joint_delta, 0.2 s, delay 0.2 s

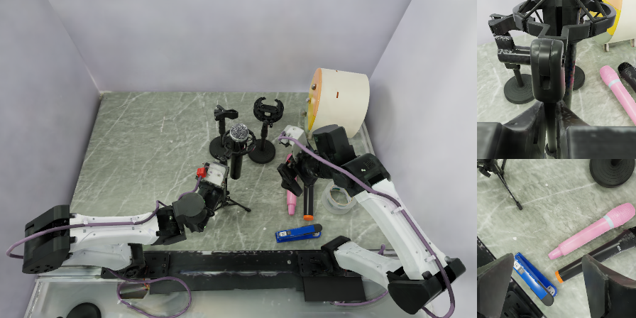R joints 28 58 68 -59 -15 -19, 199 -161 247, 44 53 -72, 79 -62 3, 74. L joints -74 66 31 36 -50 2, 219 25 243, 92 -39 2, -39 -92 -1, 9. Camera -183 7 961, 52 -2 -86, -1 -100 2

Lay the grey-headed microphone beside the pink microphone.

R645436419949598683510 L501504496483511484491
